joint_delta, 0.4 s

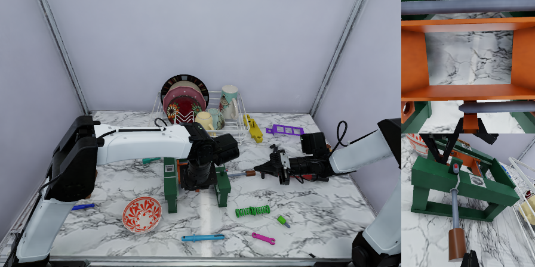R joints 10 99 35 19 -65 -67, 292 -193 96, 14 94 -30, 92 -1 40, 0. L joints -65 127 108 -66 -15 -71, 234 12 84, 27 4 -96, 14 -99 0, 12. Camera -186 11 652, 77 -1 -64, 0 -100 2

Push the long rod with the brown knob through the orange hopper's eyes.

R500500502491500492500 L500500500500500500488
